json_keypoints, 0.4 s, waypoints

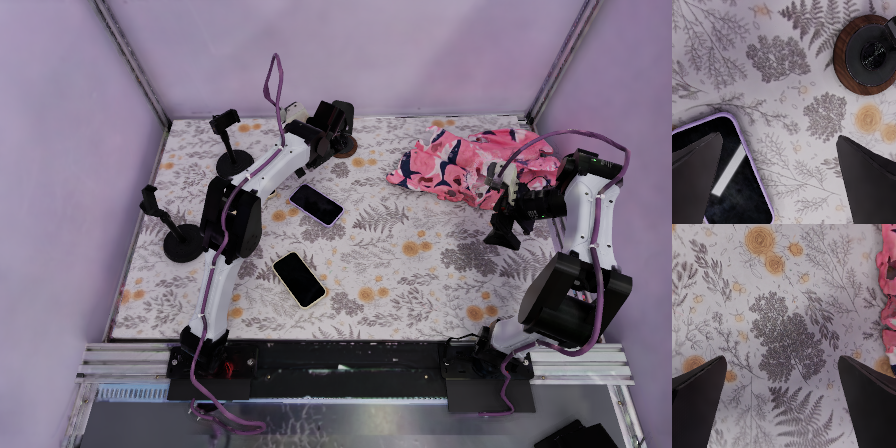R 259 -318 185, 28 65 -70, 92 -38 1, 86. L 508 84 106, 63 22 -75, 52 -83 20, 86. Camera -185 -8 955, 50 3 -87, 1 -100 -3
{"right": {"points": [225.6, -396.7, 268.9, 210.3, -298.0, 183.9, 308.3, -338.6, 185.3]}, "left": {"points": [432.8, 58.1, 195.8, 536.2, 40.4, 117.0, 480.6, 128.2, 95.7]}}

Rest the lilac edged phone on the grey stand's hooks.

{"right": {"points": [225.9, -397.0, 268.6, 210.2, -298.2, 183.6, 308.4, -338.8, 184.8]}, "left": {"points": [423.2, 80.8, 173.4, 501.7, 85.1, 68.4, 421.7, 154.5, 64.9]}}
